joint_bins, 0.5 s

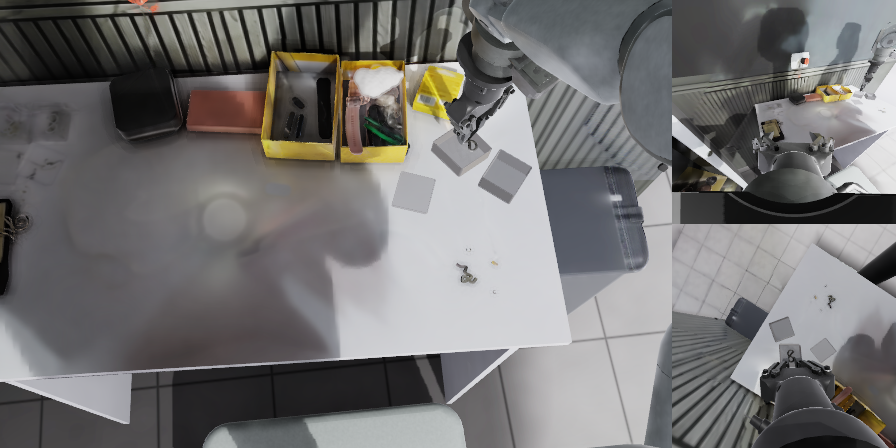R joints 62 82 -144 75 -52 44 27, 563 -219 52, 1 0 -100, -56 83 -1, 15. L joints 133 -48 -112 -122 -52 35 49, 297 449 200, 75 -32 -58, -38 -93 2, 89. Camera 112 4 915, 36 -3 -93, -9 -100 0

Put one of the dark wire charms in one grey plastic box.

121 130 126 122 131 127 128 24 128 128 128 128 128 128 128 255
